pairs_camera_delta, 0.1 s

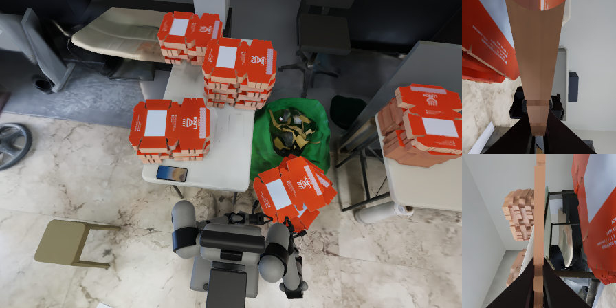R 331 383 1343, -4 -96 27, -14 27 95, 6. L 235 385 1328, 99 5 13, 14 -32 -94, 6. Camera 1244, 2 -41 -91

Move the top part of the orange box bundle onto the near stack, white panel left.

R: position x=+11 y=-39 z=-21 rotation rx=+0.6 ry=-3.3 rz=-9.9 grip=-6 | L: position x=+9 y=-47 z=-20 rotation rx=+2.0 ry=-1.6 rz=-3.1 grip=-6
